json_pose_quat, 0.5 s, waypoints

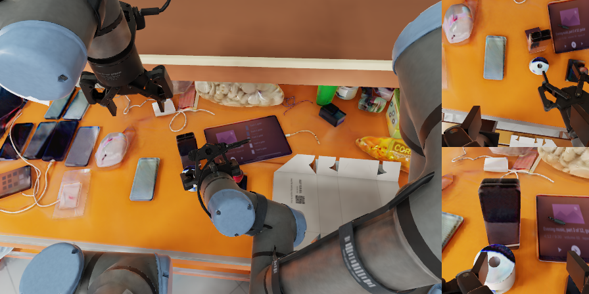R 336 124 102, 73 31 -61, 39 -92 0, 80. L 284 226 358, 16 3 -99, 17 -99 0, 88. Camera -111 3 769, 61 10 -79, 11 -99 -5
{"right": {"position": [0.336, 0.124, 0.102], "rotation": [0.088, -0.878, -0.181, -0.434], "gripper": 0.080}, "left": {"position": [0.284, 0.226, 0.358], "rotation": [0.007, -0.993, -0.086, -0.084], "gripper": 0.088}}

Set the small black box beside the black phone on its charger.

{"right": {"position": [0.452, -0.033, 0.096], "rotation": [-0.051, -0.878, 0.093, -0.466], "gripper": 0.087}, "left": {"rotation": [0.008, -0.993, -0.086, -0.083]}}
